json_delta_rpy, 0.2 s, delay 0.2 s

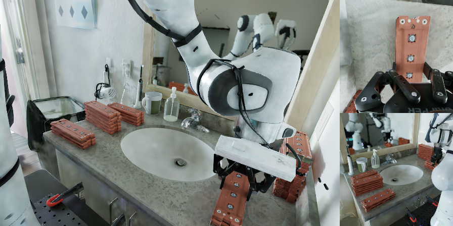R 362 -366 59, 0 -1 -100, -5 100 -1, 61. Camera -44 -374 401, 81 45 -38, 52 -85 11

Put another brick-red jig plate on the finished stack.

{"arm": {"position": {"x": -0.1, "y": -0.2, "z": 0.4}, "rotation": {"roll": 0.2, "pitch": 0.3, "yaw": 0.0}, "grip": 0.84}}
